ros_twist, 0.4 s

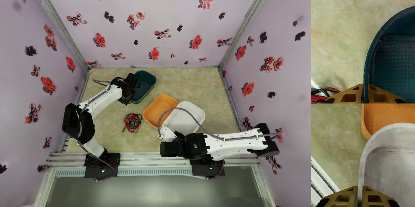R 79 -82 156, 50 25 -83, 74 -62 26, 3. L 350 175 129, 37 17 -91, 78 -59 21, 3. Camera -113 0 851, 50 -1 -86, -1 -100 0

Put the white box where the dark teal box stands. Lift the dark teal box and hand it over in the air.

right_twist: {linear: {x: -0.002, y: 0.000, z: -0.001}, angular: {x: 0.01, y: 0.00, z: 0.00}}
right_gripper: {position: 0.000}
left_twist: {linear: {x: 0.000, y: -0.001, z: 0.001}, angular: {x: 0.00, y: 0.01, z: 0.00}}
left_gripper: {position: 0.000}
